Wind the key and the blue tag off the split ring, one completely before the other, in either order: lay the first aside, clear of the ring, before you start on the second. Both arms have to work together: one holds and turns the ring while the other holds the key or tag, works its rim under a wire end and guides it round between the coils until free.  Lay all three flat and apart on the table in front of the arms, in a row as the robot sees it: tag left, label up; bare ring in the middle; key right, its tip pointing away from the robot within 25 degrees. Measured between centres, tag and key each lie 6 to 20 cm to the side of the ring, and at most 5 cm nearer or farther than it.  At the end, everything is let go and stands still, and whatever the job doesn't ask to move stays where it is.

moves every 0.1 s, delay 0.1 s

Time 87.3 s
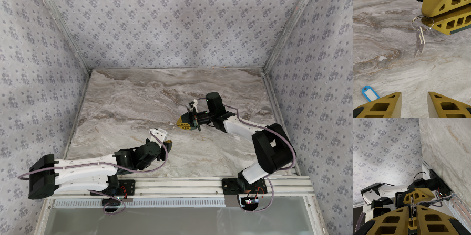C560 R498693354403520483522596486005 L488703341550548572585487449023

R507492504494506503495 L509484511515501497500
R507493504494506503495 L509487510515501498500
R507494504495506503495 L507488509514501498500
R507495504491507504495 L504488507511501497500
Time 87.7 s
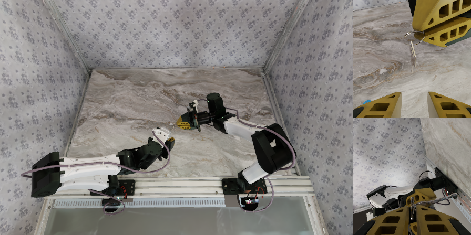C560 R498693354403517483521595477005 L491702343551541576585494447023

R507495504486509504495 L502487504508500496500
R507495504489508504495 L500488503506500495500
R506494506495507503495 L499490503505499496500
R506493506500505503495 L499491502505500496500
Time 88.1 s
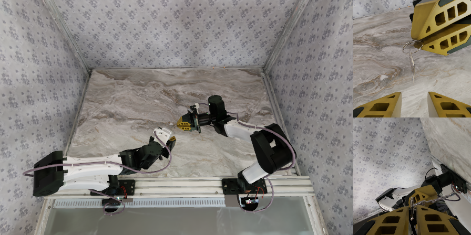C560 R498693353402514485519591463005 L492701344551538577584496446023

R506495506502505502495 L499492502504500496500
R506497505502505502495 L499492501503500496500
R506498505503505501495 L500492501502499496500
R505497505503504501495 L500493501501499497500
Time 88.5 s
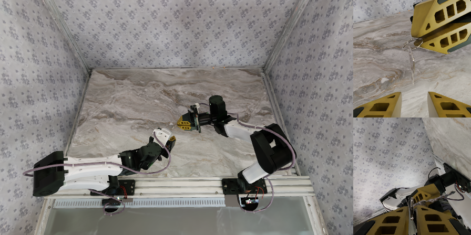C560 R498692354402512486517590461005 L491700344552535578584497446023

R503496504504503501495 L500497501
R502495503503503501495
R501497502502502500495
R500499502
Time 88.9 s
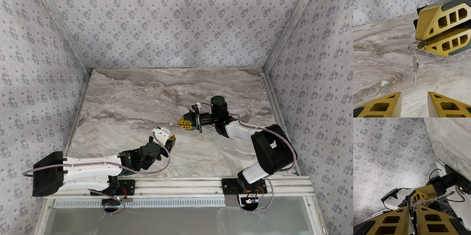C560 R499691354401511487515591462005 L491699345552533579584496446023

R500501503
R500502502
R500501502
R500501501
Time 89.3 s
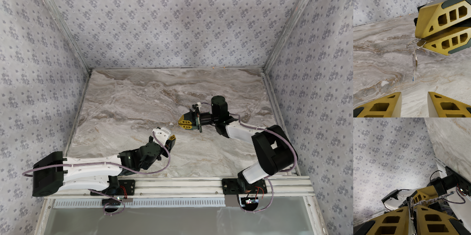C560 R499691355401512489515592463005 L491699345552533579584496446023

hold
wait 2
L502501502504501498500
L503502504508501496500
L505503506511501495500
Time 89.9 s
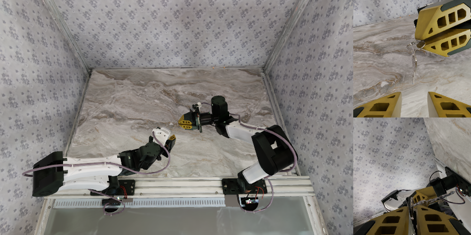C560 R500691355401512489515591462005 L491698345553531579584495446023

L507504508513501495500
L508498511514500493500
L508493513514499491500
L507489513513499491500
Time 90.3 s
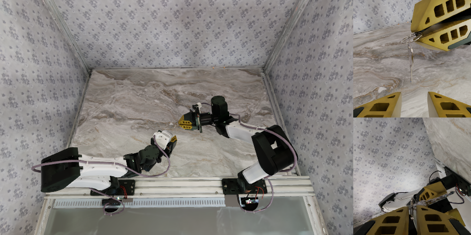C560 R500692355401512489516591462005 L493703346555523581583499444023

L507488512512500492500
L505489510510500493500
L504492507508501495500
L504495505506501497500
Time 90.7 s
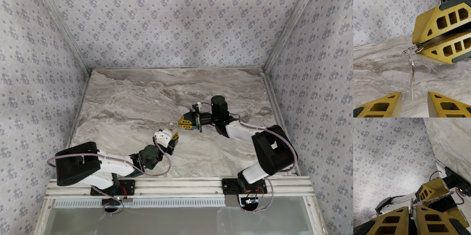C560 R499691355401512489515591462005 L495701350554511583584499446023

L504498506504502498500
L505501507503502499500
L505502505502502500493
L506502502502502500493
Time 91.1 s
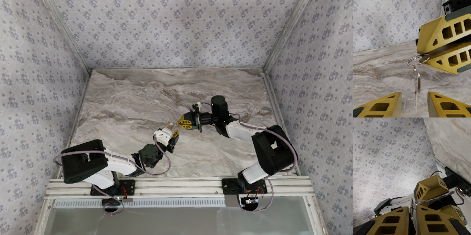C560 R499691355401512489515591462005 L495700352553507584585498447021

L506500500502503500500
L505501500501503501500
L505501500501503501500
L505502500
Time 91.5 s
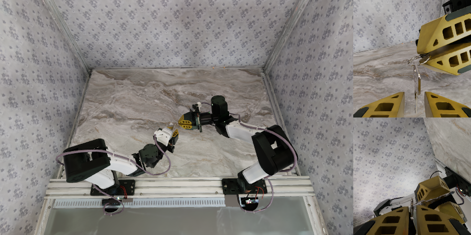C560 R499691355401512489515591462005 L496700352554506584584498446016

L504501500501502501493
L503501501501501501493
L502499501
hold
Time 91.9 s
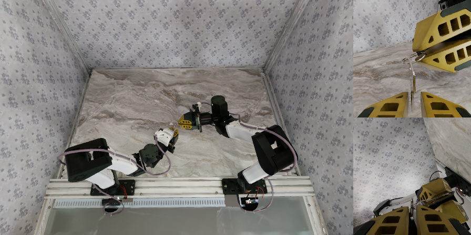C560 R499691355401512489515591462005 L496701352555506583583499445009

hold
hold
L501499500500500499491
L501499500500500499491
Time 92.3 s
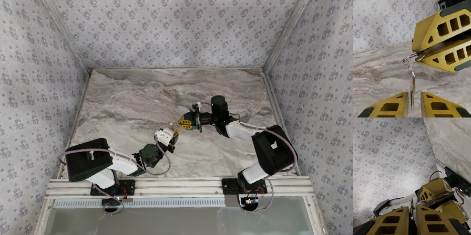C560 R500691355401512489515591462005 L496701352555506583583500445006

hold
hold
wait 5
R499500499500508502495 L499500499499505499500
R499500498501516503495 L499501499498511499500
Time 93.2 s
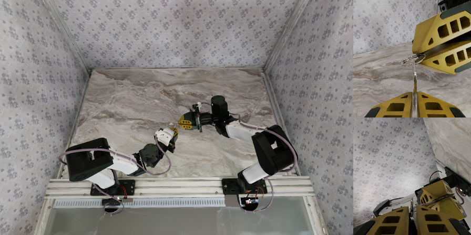C560 R500691355401512489515591462005 L497700352555505583583499445001

R500500496501522505495 L498502497498516498500
R499495495502526506495 L497502494497519497500
R499494496502527507495 L496499490497521496500
R500492498503529508495 L496498490496522495500
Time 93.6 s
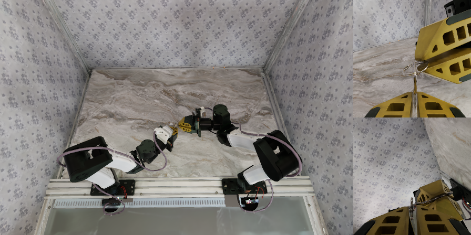C560 R499693354401511508507592461005 L497702353567507574575498433001

R502492498504529508495 L496498489497524496500
R503492497504528508495 L496498489498525498500
R504492493506526509495 L496499487500525499500
R505492490508525509495 L496498487501525499500
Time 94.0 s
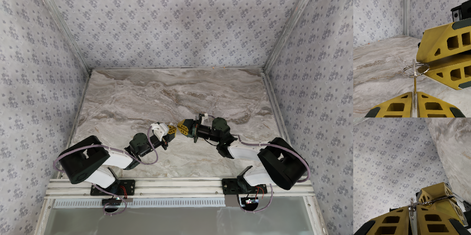C560 R499693353407506535493593465005 L497701353581507558558494419001

R506492488510518508495 L498499486502523498500
R507492488510511507495 L499499488503521497500
R507492489511507505495 L500499491504518495500
R505491488513502504495 L499497493502517497500
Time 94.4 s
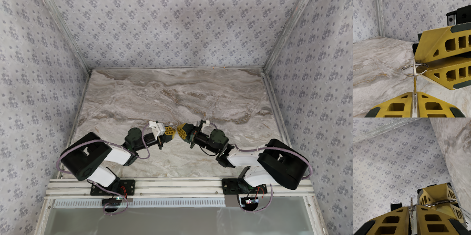C560 R498694350413501549485595472005 L497702350593505537537493407001

R504489486515498504495 L498496492501518499500
R503488486515495504495 L497496493499516500500
R503492487511496503495 L498500494498511501500
R503497488507496501495 L498505496497506502500
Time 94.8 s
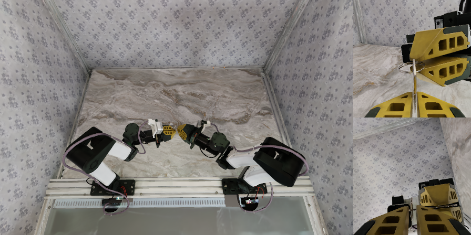C560 R499691349413493550482597483005 L496699349598501520520496402001

R502500488505496500495 L498507498496502502500
R502501489504497500495 L498508500496500502500
R502501490503497501495 L498508501496500502500
R502500492502498501495 L498508502496499502500
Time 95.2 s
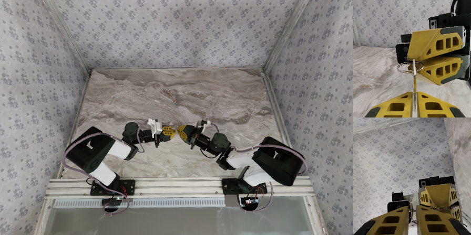C560 R499691348413491548483597486005 L497699347599501515515496401001

R501499494 L498506504496498502500
R500499496 L497505505496497502500
R500499496 L497505506497496502500
R499497497 L497504506497496502500
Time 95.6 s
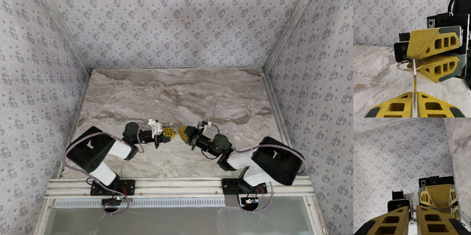C560 R500692347413491548483598486005 L497700346599501513513495401001

R499496497 L497503506498496501500
R499496497 L497502506498496501500
R499496497 L497502506498496501500
R499496498 L498502503498496501500
R499495498 L498502501498496501500
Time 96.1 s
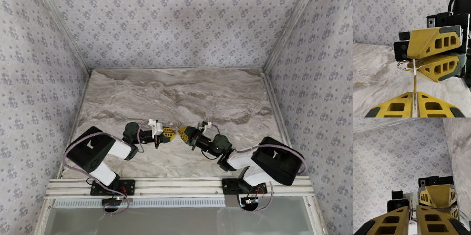C560 R500692347413492548483598486005 L497700346599502513513494401001

R498495498 L498502501499496501500
R498495498 L499503498499496501500
R499496498 L499504496499496500500
R499497498 L500505495499496501500
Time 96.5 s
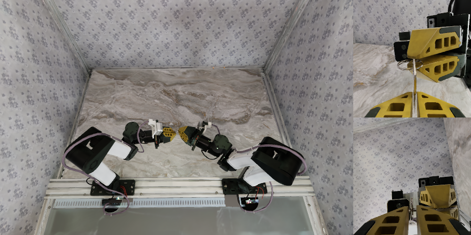C560 R500692347413491548483598486005 L497700346599502513513494401001

R499497498 L500506494499496501500
R498496498 L499506494499497501500
R498496498 L499507495
R498496499 L499507494
